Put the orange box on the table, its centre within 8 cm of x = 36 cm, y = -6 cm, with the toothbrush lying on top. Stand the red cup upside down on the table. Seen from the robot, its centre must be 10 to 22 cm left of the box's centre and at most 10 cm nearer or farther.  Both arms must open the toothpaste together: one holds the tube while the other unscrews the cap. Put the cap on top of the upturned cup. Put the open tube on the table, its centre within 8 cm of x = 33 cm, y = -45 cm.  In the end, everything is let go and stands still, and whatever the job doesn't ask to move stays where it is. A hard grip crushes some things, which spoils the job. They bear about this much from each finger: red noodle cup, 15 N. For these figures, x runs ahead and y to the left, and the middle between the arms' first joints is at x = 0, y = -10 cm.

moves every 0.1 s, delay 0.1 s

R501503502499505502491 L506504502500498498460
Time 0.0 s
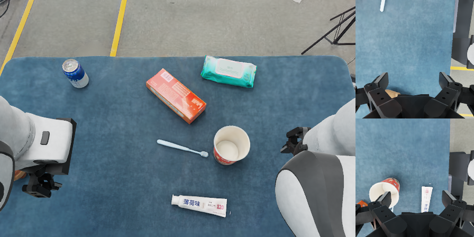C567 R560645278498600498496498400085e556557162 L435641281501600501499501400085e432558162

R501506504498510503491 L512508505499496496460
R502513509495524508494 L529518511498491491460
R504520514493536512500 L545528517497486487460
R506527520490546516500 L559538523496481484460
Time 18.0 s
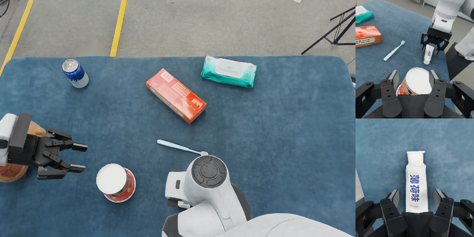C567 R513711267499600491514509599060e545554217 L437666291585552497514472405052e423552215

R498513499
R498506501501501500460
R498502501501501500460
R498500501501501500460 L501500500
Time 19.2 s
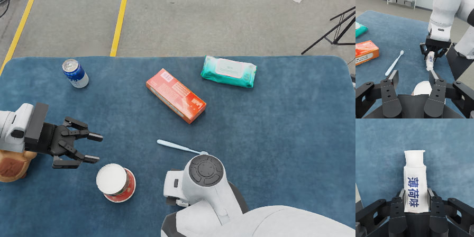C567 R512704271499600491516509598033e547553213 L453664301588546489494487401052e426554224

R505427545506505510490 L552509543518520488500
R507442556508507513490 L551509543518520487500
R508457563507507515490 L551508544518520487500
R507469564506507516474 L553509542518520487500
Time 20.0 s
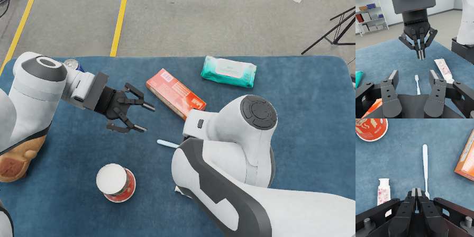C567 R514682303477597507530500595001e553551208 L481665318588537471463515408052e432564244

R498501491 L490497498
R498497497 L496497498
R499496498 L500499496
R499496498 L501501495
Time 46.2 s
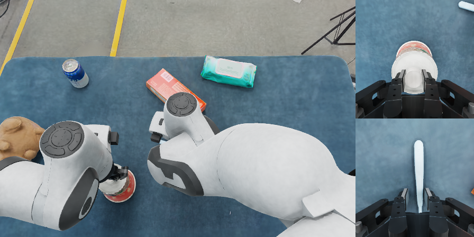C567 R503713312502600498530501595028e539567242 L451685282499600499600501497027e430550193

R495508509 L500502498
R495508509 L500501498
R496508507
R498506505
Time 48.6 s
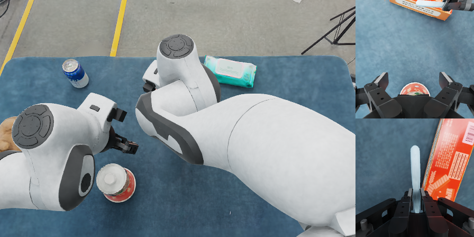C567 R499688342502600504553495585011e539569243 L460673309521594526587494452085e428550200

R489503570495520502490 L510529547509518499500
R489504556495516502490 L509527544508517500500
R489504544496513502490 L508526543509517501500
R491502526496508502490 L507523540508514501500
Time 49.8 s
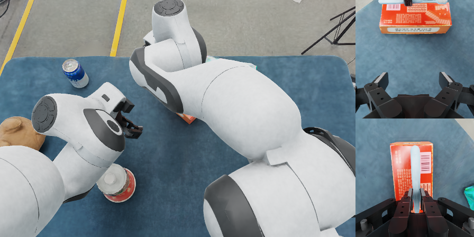C567 R496692365501600501571498571011e534587260 L464684326532589533572500431085e442554223

R501496496 L502504505
R502498496 L500503503
R502498497 L499501501
R502498498
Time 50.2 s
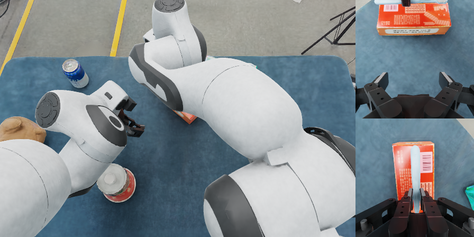C567 R496691365501600499570500571011e534587260 L465685328532589532571500430085e443555225

R501498498
R500498497 L500498498
R500499497 L501498498
R500500497 L501498498
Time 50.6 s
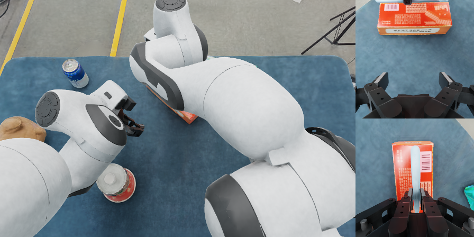C567 R496691365501600499570500571011e534586259 L464685328532589532571500430085e443555225

R500501497 L500498498
R500501498 L500498498
L500498499
L500498498
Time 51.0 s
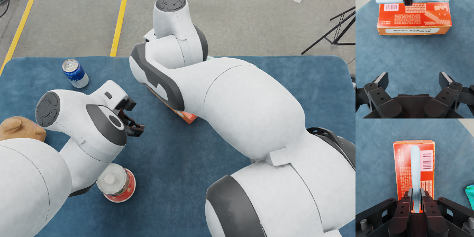C567 R496691364501600499570500571011e534586259 L465685328532589532571500430085e443555225

L500499498
L500499498
L500500498
L500500498
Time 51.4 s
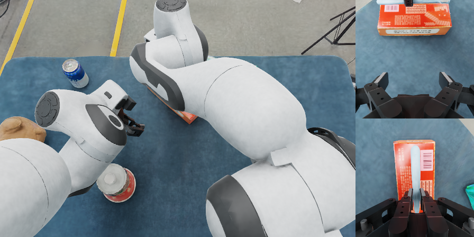C567 R496691364501600499570500571011e534586259 L465685328532589532571500430085e443555225

L499500498
L500500498
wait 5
R498508501
R497516501501498500490
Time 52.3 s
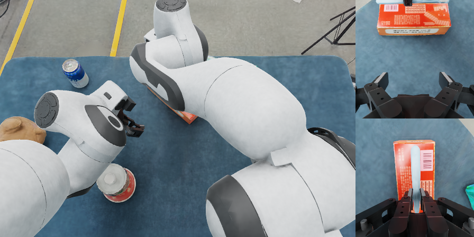C567 R496691364500600499570500571011e534586259 L465685328533589532571499430085e443555225

R497523501
R497529502
R498528504
R499525505
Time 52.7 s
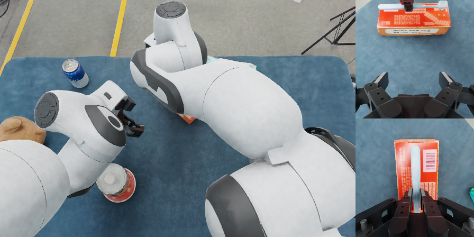C567 R495696363500600499569501572011e534587260 L465685328533589532571499430085e443555225

R499520505
R499516505
R499512505
R499510505
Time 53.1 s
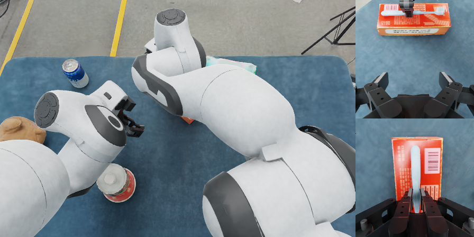C567 R495700363500600499569501572011e534589261 L465685328533589532571499430085e443555225

R499508505501498499519
R499506505501498499519
R499504505500498499519
R499501505500499499511
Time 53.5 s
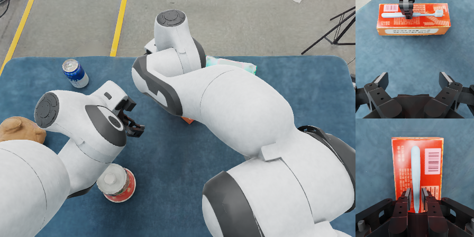C567 R495700363500600499569501573029e534589261 L465685328533589532571499430085e443555224

R500490506500502499500
R501478506499504499500
R507478509497517499540
R513481509493529499540
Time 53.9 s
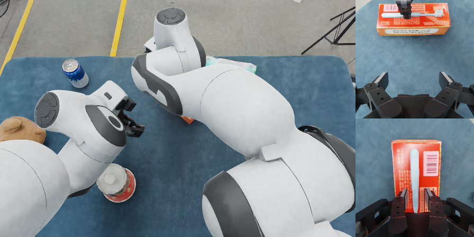C567 R495698365499600500571500570033e534589261 L465685328533589532571499429085e443555224

R519489511490541499540 L501502502
R521496514489547499540 L503504504
R521504517488551499536 L511512512
R519509519488552499528 L520521521
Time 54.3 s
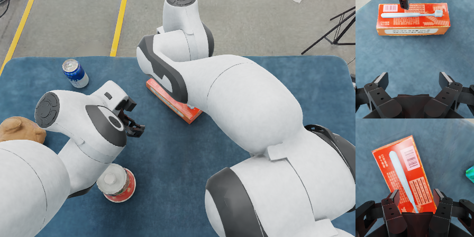C567 R502693367497600492594505534065e535592263 L465685327533589532571499429085e444556226

R516513519488552498519 L528530531500498501500
R515515519488552498511 L533537538
R511518518488552498500 L534542543
R509522516488552499500 L533544545501498502500
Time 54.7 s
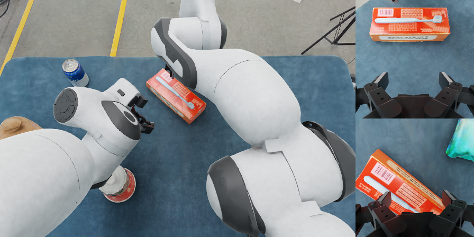C567 R508696371491598484598506481085e538600268 L475691333533589531571498430085e450560232

R507523514489547499500 L531543544501498501500
R506522512490543499500 L528541543502497501500
R502517509492532499500 L520533536502498501500
R499511506493522498500 L513526530502498501500
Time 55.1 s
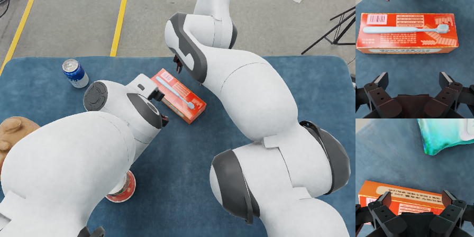C567 R512703375482597482579503438085e540609272 L484701343532589531571498430085e459568242

R496505503495513498500 L506517522502498501500
R495501502496507499500 L502511516502497501500
R495500501497504499500 L500507512502497500500
R496500500498502499500 L499506509502497500500
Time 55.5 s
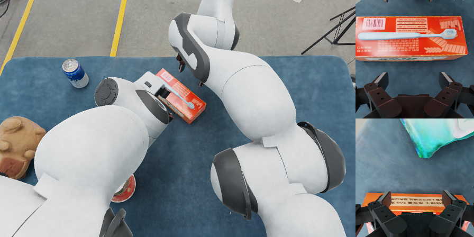C567 R512704376481596481574502433085e541611273 L486703346532589531571499430085e461571245

R497501499498502499500 L499506508501497500500
R497501499498501499500 L499507507
R497501499 L499507507
R497500501 L500506505
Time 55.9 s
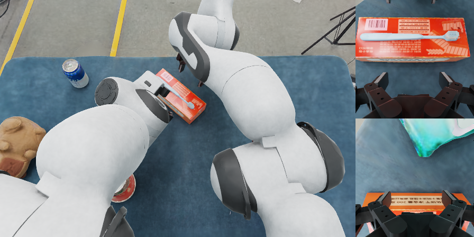C567 R511704375481596480573501432085e541612273 L485704347532589532573499432085e462572246

R497500501 L500504503
R498500501
hold
L499497500
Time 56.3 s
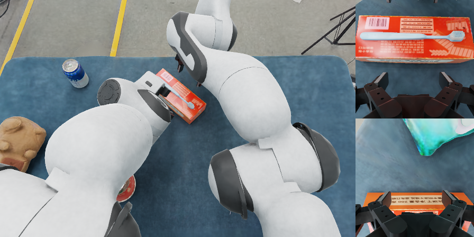C567 R510704376482596480573500432085e540614273 L485705348531589533574499432085e463574247

L499497499
L499498499
L500498498
L500498498
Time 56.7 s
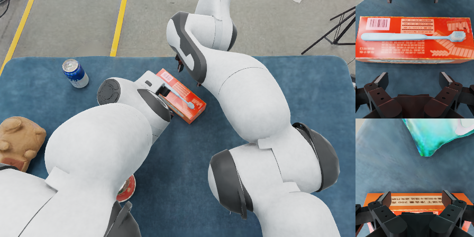C567 R511704376482596480573500432085e540614273 L485705348531589533573500432085e462574247

L500498498
L500498498
L500498498
L500498498
L500498498
L500498498
L500499498
L500500497
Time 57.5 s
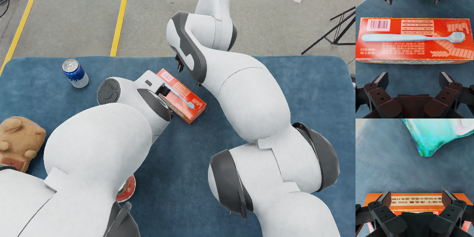C567 R511704376482596480573500432085e540614273 L485704348531589533573500432085e462573247

L500501497
L500501497
hold
hold
hold
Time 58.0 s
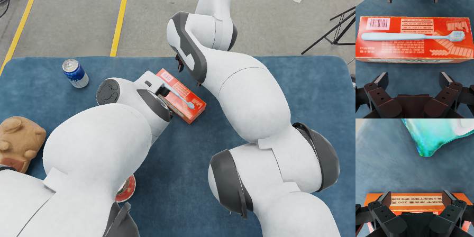C567 R511705376481596480573500432085e540614273 L485705348531589533573500432085e462573247

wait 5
R498506498499500501500 L502508502
R496514496 L504516504501500499500
R493522492498500502500 L507524509502500498500
R490529490498500502500 L509532515503500498500
R488525491499500502500 L510528522503500499500
R487520493500500502500 L510523527504499500500
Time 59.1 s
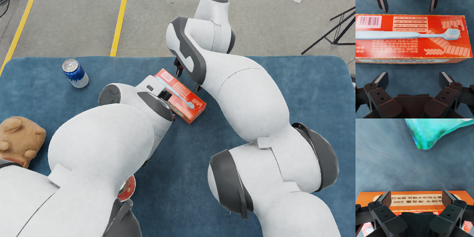C567 R508710371479595475573498432085e540614273 L489710347535588533572498430085e463576250

R487513494 L511516529504499500500
R487509493501500501500 L511512528504498499500
R487506493 L509510525503498500500
R486504491500500501500 L508509524503498500500
